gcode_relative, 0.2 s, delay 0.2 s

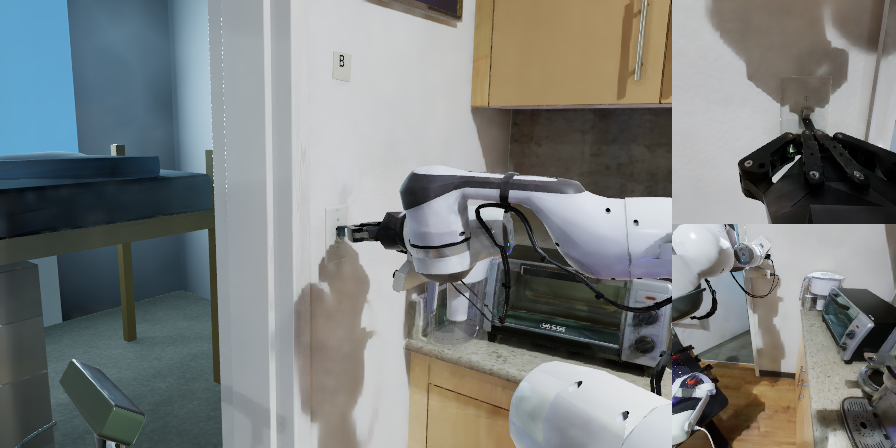R 732 52 324, 81 57 -12, -58 82 0, 0. Camera -316 342 536, 95 -25 -18, -25 -97 1

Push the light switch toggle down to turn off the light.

G91 G1 X-26.3 Y-19.1 Z19.2 A0.1 B-0.3 C-0.1 S52.0
